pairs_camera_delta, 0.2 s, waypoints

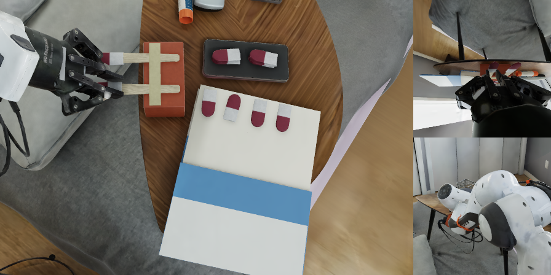R -152 -85 624, 60 16 78, -7 -97 25, 25. Camera 629, 3 -27 -96

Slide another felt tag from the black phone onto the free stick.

position x=+6 y=+0 z=+0 rotation rx=-0.3 ry=+0.3 rz=+0.0 grip=-25
